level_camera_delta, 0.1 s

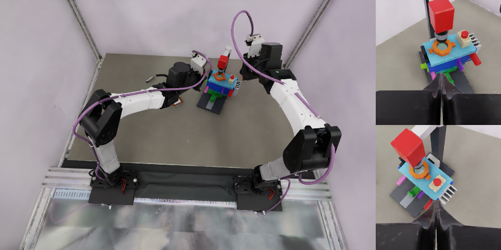R 241 611 609, -24 51 83, 96 0 28, 0. L 84 645 602, 68 19 71, 72 1 -69, 0. Camera 869, 1 87 49, 100 -2 0

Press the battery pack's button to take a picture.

R500500500500500500500 L522534485494504505500
